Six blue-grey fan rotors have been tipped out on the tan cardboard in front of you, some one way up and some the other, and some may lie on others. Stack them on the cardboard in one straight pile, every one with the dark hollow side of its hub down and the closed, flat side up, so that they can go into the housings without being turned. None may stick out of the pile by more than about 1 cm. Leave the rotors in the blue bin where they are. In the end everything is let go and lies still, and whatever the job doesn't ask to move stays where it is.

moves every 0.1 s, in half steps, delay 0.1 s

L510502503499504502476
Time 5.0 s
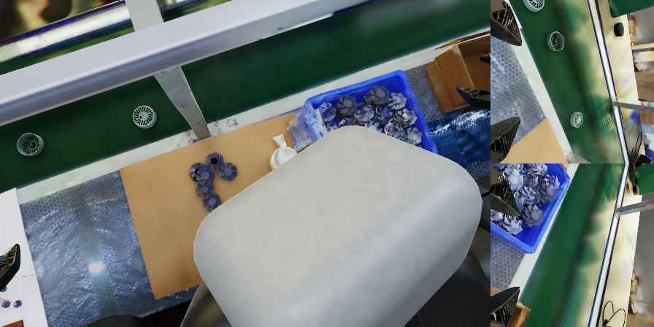C581 R623667329438559552565502576092e615647228 L366668236515559580599498483093e438646161

L519504506498508506476
L562516518495522515479e527486461
L596526529493534523490e539478445
L626538532490544526500
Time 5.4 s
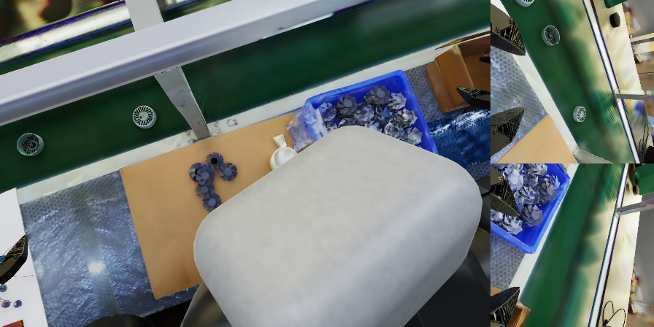C581 R623667329438559552565502576092e615647228 L373669239518561577596506473070e441645158

L635538537490548530500
L640538541490548530500e530470451
L640536541488548530500e514460450
L644540536484550531500
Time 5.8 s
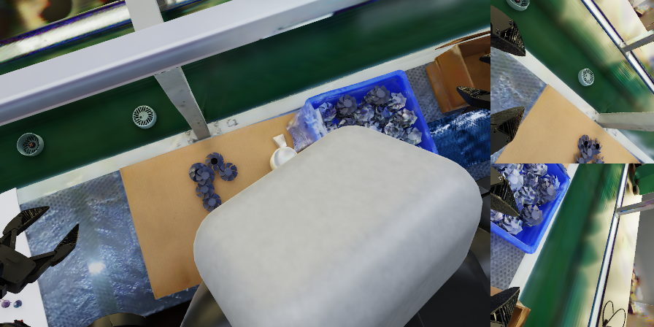C581 R623667329438559552565502576092e615647228 L398676247526571565580523444069e448641150

L642534542486552529500
L644532542488552530500
L644532542488552530500
L648530541485552527500
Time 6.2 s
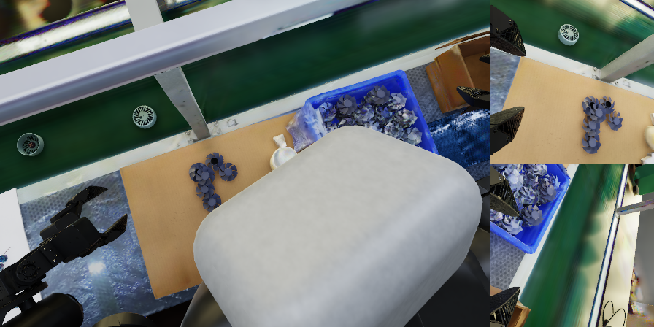C581 R623667329438559552565502576092e615647228 L424684255526584548549531419069e445637147

L648530543485552527500
L649528546487552527500
L652528545486552525500
L652528545484554524500
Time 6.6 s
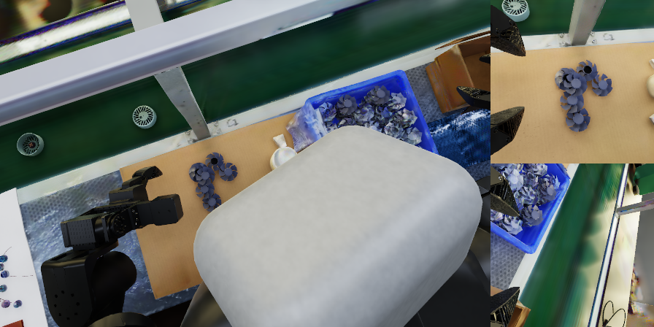C581 R623667329438559552565502576092e615647228 L450690263520594529513527405069e433641159

L649530546483554526500e506574664
L639528545486550523500e497548673
L628524541487546521500
L580516526491530516500
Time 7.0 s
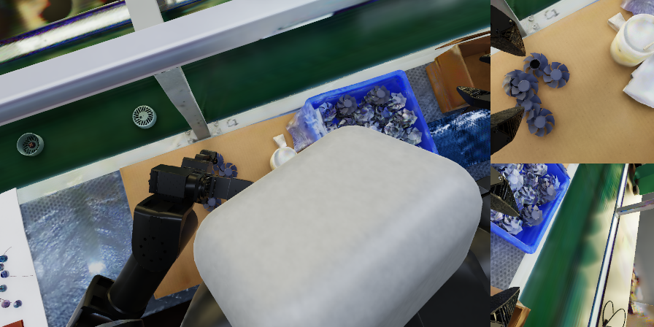C581 R623667329438559552565502576092e615647228 L478696271511598513477515404069e430652190

L538516512494522517500e445450646
L510512503498512512500
L500504500499504504500
hold
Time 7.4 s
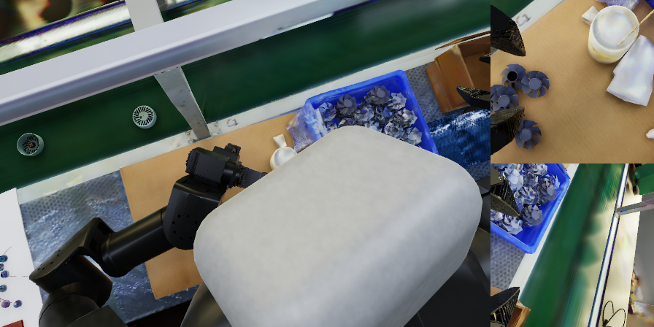C581 R623667329438559552565502576092e615647228 L486698274505599509465510407069e422646214

hold
hold
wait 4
L499510502502508507500
L497520501504516514500
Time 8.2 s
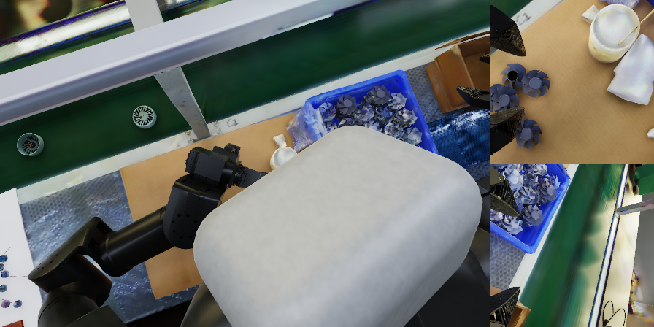C581 R623667329438559552565502576092e615647228 L485698274504600509464510407069e422646215

L500546500506536527500
L500566500507552538500e506492540
L501560498503540530500e505492535
L498544499501522517500
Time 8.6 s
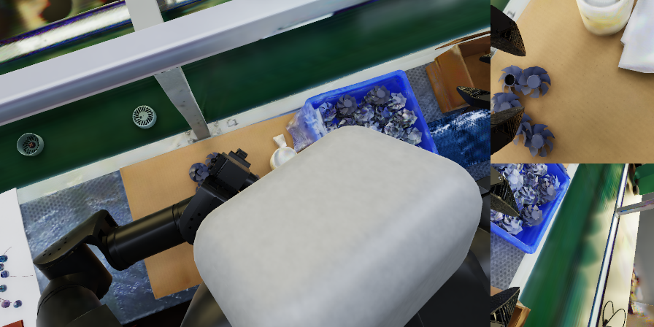C581 R623667329438559552565502576092e615647228 L485707275488598514441504419069e422645218

L499534504500510506500
L499532504
L499522502
L503514499
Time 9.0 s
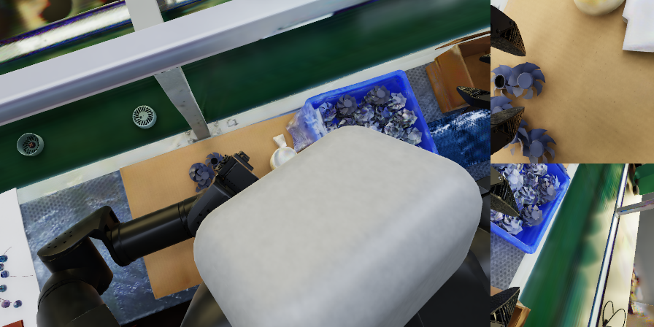C581 R623667329438559552565502576092e615647228 L483714276483597515436501423069e423645220

L504508495e498496508
L506504496e497494510
hold
hold
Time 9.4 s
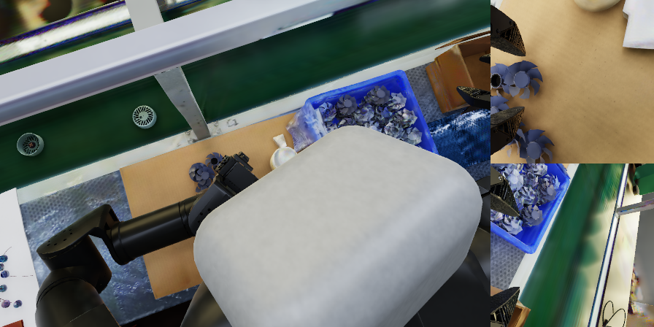C581 R623667329438559552565502576092e615647228 L483715275483598515436500424069e423644221

L504500499
L504500499
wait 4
L501496498500500500477
L501494498500500500477
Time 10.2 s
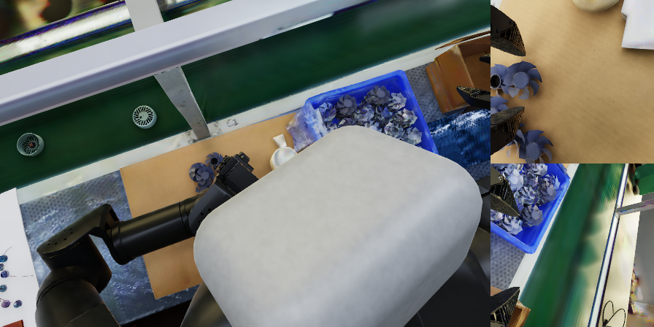C581 R623667329438559552565502576092e615647228 L484715275484598515435501424067e423644222

L500496500500500500482
L497498501502500501493
L498496499
L499494497
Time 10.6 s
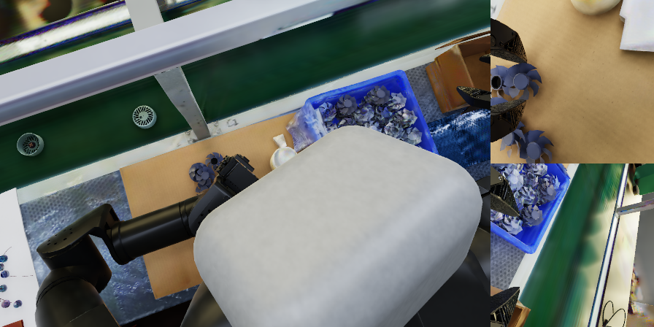C581 R623667329438559552565502576092e615647228 L484714275484598515435502424049e422644222

L500478494494502498500e488484517
L501460492491504495500e480474523
L500454494485510487500
L503462484475514479500
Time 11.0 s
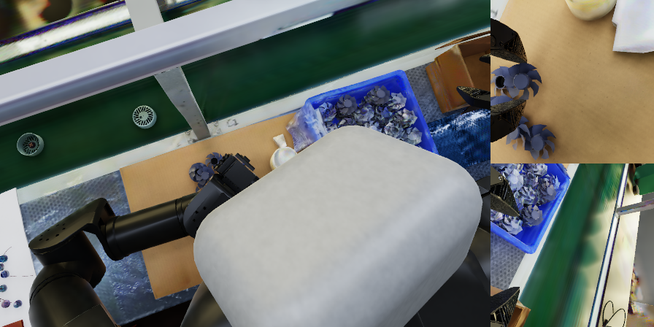C581 R623667329438559552565502576092e615647228 L486710273488599510433500426049e420641224

L497476497482510484500
L496488507493506489500
L495498503e486480510
L492500504e490484511
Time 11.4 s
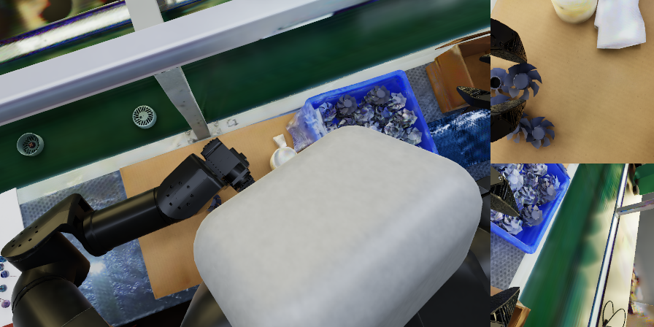C581 R623667329438559552565502576092e615647228 L487706271500600499427499431049e415637225

L493500502
L496502499
hold
hold
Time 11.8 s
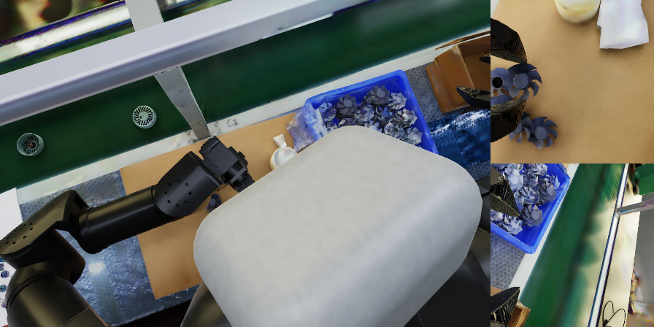C581 R623667329438559552565502576092e615647228 L486706272500600499428499431049e414635226

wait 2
L504506495
L507512492
L517528480
L525538474e515512507
L523536474e513506511
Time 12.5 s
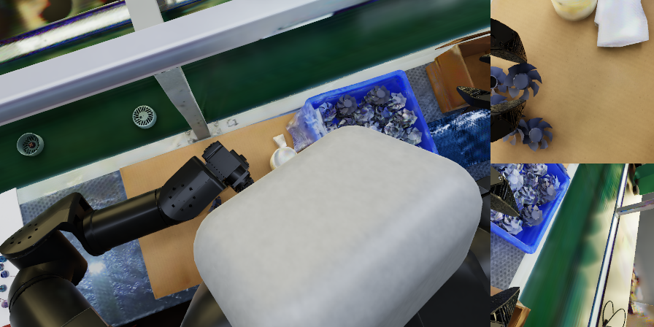C581 R623667329438559552565502576092e615647228 L488709270500600500428499431049e415636226

L513526485
L505520497
L502520501
L502516501
